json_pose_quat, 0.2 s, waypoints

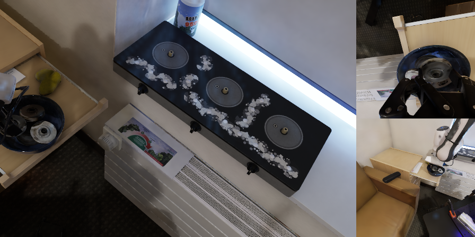R 520 30 54, 13 -20 -97, 80 60 -1, 60. Camera -3 -211 885, 54 -21 -82, -10 -98 18
{"arm": {"position": [0.520, 0.030, 0.054], "rotation": [0.104, 0.442, 0.889, -0.059], "gripper": 0.060}}

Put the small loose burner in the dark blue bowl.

{"arm": {"position": [0.528, 0.032, 0.022], "rotation": [0.109, 0.442, 0.889, -0.053], "gripper": 0.019}}
